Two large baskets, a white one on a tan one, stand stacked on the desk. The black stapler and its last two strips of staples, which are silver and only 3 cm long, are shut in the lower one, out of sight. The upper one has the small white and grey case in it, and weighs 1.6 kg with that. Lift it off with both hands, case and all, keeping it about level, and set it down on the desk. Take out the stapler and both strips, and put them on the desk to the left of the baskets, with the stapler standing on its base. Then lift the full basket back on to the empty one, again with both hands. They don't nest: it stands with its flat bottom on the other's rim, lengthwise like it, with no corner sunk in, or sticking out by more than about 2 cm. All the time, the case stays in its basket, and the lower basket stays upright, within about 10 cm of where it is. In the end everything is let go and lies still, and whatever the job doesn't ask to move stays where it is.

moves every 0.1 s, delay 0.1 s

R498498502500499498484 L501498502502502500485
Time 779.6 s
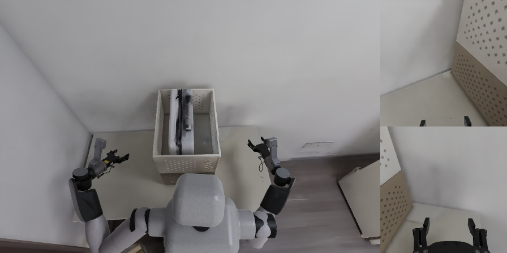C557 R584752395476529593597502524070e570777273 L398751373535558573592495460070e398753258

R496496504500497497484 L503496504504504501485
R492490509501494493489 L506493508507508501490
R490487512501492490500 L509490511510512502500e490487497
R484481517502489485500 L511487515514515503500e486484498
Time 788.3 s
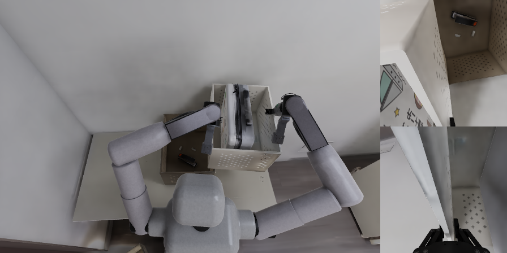C557 R597700401512584553402501520016e615668296 L524700393511584553402499522016e443647323

R545515501502503501490 L545516503501502499490
R531532501501503501490 L531531502e524508507
R521542500 L521541501e515510509
R509552500 L508550500
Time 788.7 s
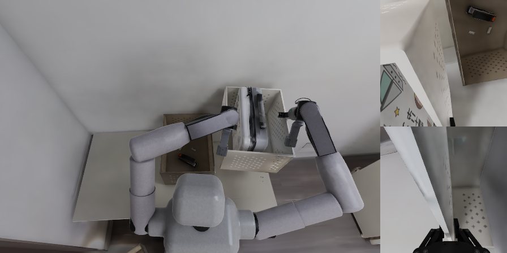C557 R610710401514583554403501523016e620677293 L537710394512583554403500523016e455650327

R503555500 L503554500
R500556500 L500556500
R500555501 L500555500e497527526
R500555501 L500554500e496533529
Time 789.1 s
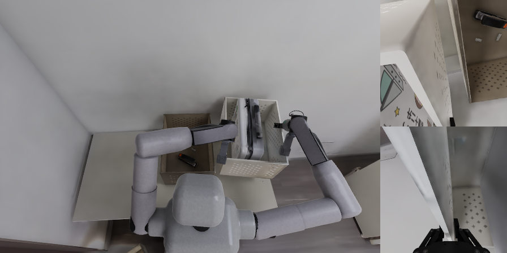C557 R611735401513583554403501523016e625689291 L538735395512583555403499523016e457657333

R501554500 L501555498
R502547500 L502548498
R501540501e503516499 L501541499
R501529502e502513500 L501531500e498529517
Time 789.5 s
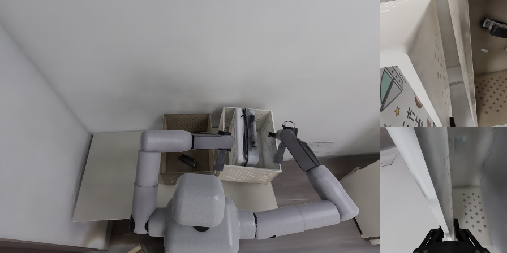C557 R611754400513583553403501523016e626694290 L538753394512584554403500523016e457666341

R501524502 L501525500e495530517
R502514503 L503517498
R503508503 L503511499
R503502505 L503506501
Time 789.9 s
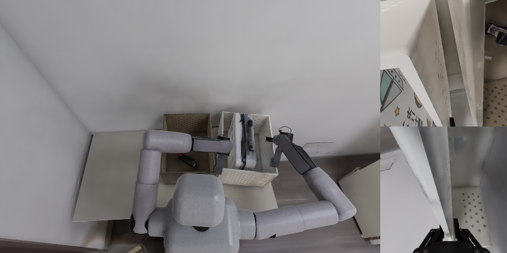C557 R611764400513584553403501523016e627698290 L538763394512584553403499523016e456675346

R502501505 L502505501e497512506
R502502504 L502505500e496513506
R502503503 L502505499
R502501502 L502502499
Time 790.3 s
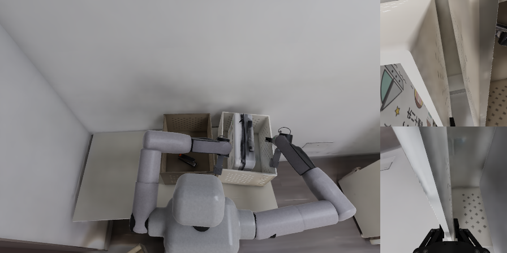C557 R611766400513583554403500523016e627698290 L538765394512583554403499523016e456678347

R502499502 L502500499
R502499502 L502500499
R502499502 L502500499
R502499502
R502499502
R502499502
R502499502
R502499502501500500525 L501500499500500500539
R502499502501500500525 L501500500500500500539
R501499501500501501520 L500500500500500500533
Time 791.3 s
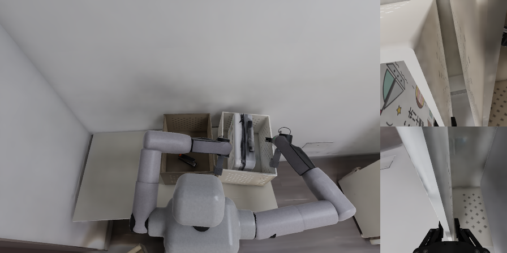C557 R612766401514583554403501523027e627698291 L539765394513583554403500523031e456679347

R498500500 L498500501501500500513
R498499501 L498500502
R498499501 L498500502
L499500502
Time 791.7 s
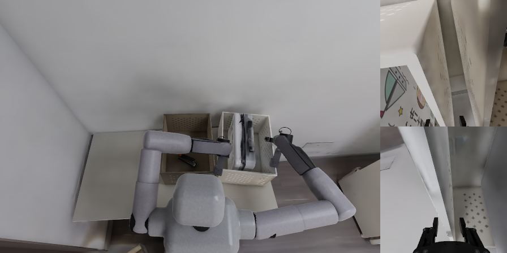C557 R612766401514583554403500524038e627698291 L539766394513583554403500524053e456679347

hold
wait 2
L500494501
L500489500
L499477500
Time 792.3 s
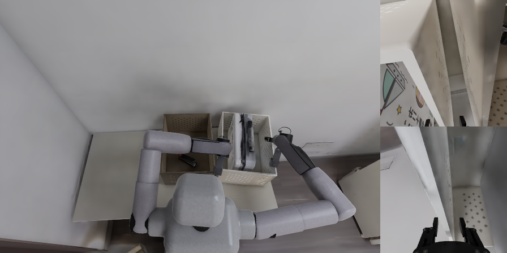C557 R611766401513583554403500524038e627698291 L538764394513583555403500523053e455678347

L498468499499499500500
L488464500497495498500
L479464500495491496500e476488496
L466476500491485495500
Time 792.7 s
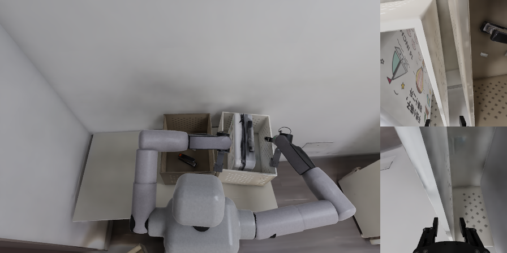C557 R611766401513583554403500524038e627698291 L535753394511584553402501518053e451674345

L461488497487481493500
L457501498486478493500
L457508497486477493500e470497495
L458517495485476493500e473498495
